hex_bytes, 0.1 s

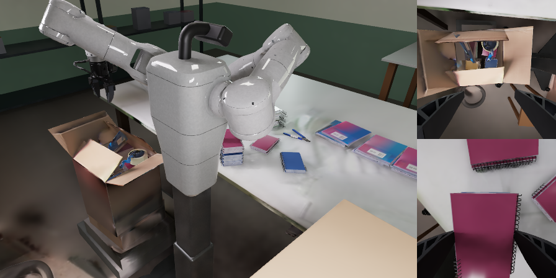R 92 685 1135, 0 100 1, 99 -1 16, 82. L -453 549 1255, -1 100 -1, 75 0 -67, 90. Camera 779, 0 52 86, 100 0 0

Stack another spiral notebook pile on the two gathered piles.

7FF8048247F47FA7FB8B8800800800800800800000
